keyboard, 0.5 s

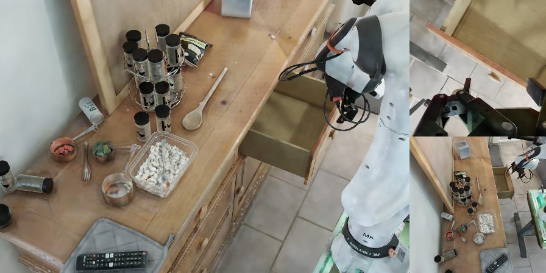R 425 1203 1116, -17 98 11, -8 -13 99, 79. Camera 1462, 0 77 64, 100 0 0

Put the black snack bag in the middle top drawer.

> a117 r29 w69 i5 q17 l2 x1
